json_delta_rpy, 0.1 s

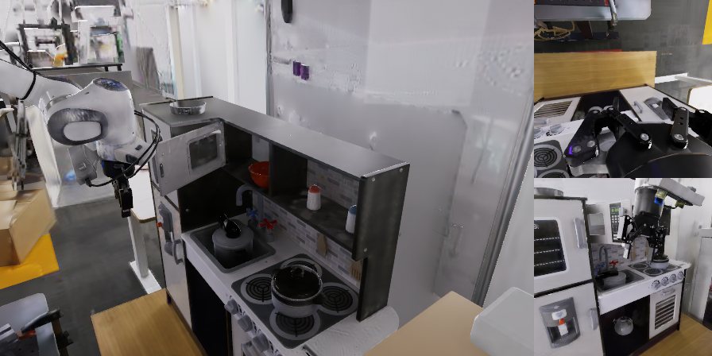R 413 105 187, 0 25 -97, 9 96 25, 77. Camera 221 -812 638, 54 74 -40, 81 -59 0

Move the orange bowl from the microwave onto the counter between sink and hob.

{"arm": {"position": {"x": 4.6, "y": -15.7, "z": 7.1}, "rotation": {"roll": 3.4, "pitch": 0.2, "yaw": -5.2}, "grip": 0.80}}
